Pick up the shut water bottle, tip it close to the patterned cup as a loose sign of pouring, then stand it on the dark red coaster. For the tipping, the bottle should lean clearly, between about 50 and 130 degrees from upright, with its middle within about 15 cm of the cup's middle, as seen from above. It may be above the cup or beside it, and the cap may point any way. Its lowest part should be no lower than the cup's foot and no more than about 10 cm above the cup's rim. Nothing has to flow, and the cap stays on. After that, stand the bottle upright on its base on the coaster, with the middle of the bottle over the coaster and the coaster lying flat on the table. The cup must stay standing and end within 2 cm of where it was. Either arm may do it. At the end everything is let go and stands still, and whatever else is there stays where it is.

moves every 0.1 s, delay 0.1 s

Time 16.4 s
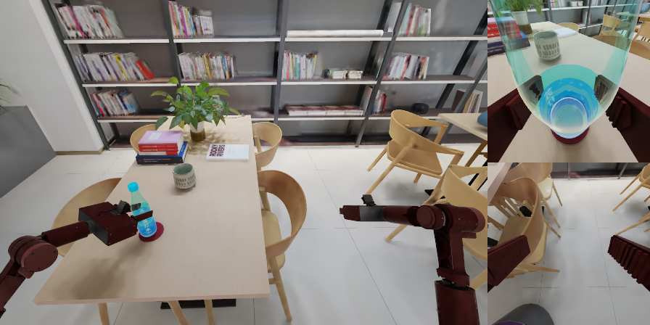C535 R599644382499571571600501500092e608651261 L413640381549542576584501446057e361645241 E500534

L500504500
L500502500
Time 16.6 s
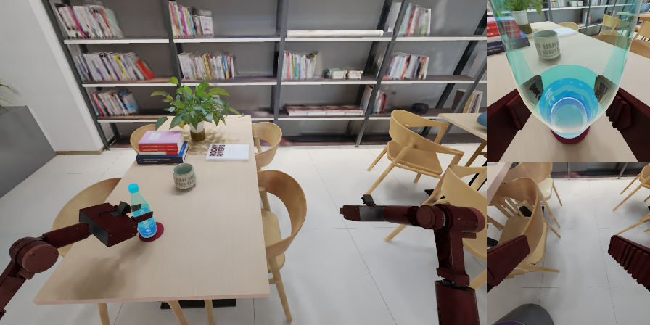C535 R599644382499571571600501500092e608651261 L413641381549542576584501446057e361645241 E500534

hold
hold
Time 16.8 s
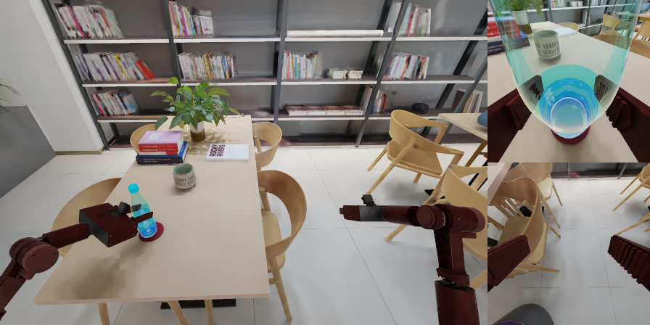C535 R599644382499571571600501500092e608651261 L413641381549542576584501446057e361645241 E500534

hold
L500500500500500500536
L500500500500500500536
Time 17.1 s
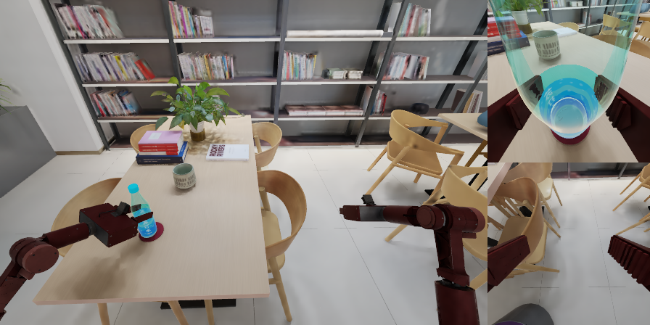C535 R599644382499571571600501500092e608651261 L413641381549542576584501446062e361645241 E500534

L500501500500500500524
hold
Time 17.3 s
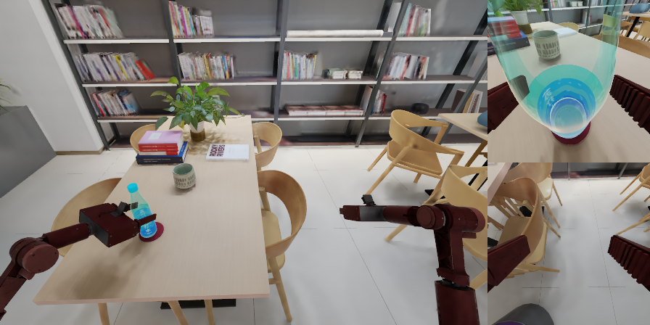C535 R599644382499571571600501500092e608651261 L413641381549542577584501446092e361645241 E500534

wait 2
L493497489
L486493478
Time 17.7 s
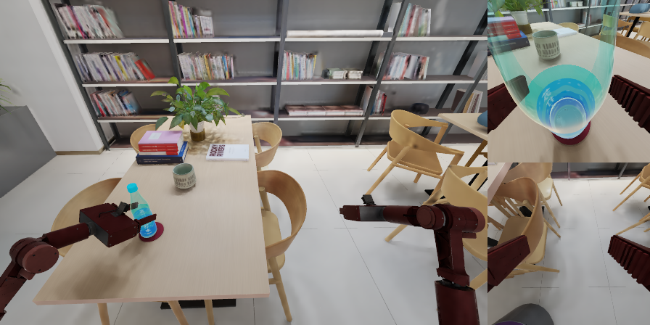C535 R599644382499571571600501500092e608651261 L413641381549542576584500446092e361645239 E500534

L478490466
L473489458
